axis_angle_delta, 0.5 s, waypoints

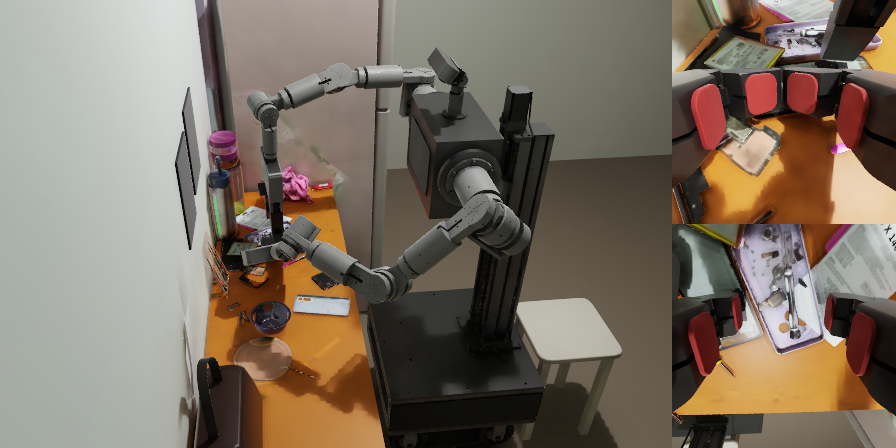R 525 -230 46, 1 -13 -99, 13 -98 13, 106. L 573 -115 19, 19 -78 -59, -98 -21 -3, 1. Camera 493 1561 1273, -8 -82 -56, -99 10 0

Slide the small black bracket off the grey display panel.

right position: -0.1 -0.3 -0.7; rotation: -0.20 -0.39 0.90 0.1
left position: 0.0 -0.1 -0.2; rotation: -0.17 -0.84 0.51 0.2; gripper: 0.0
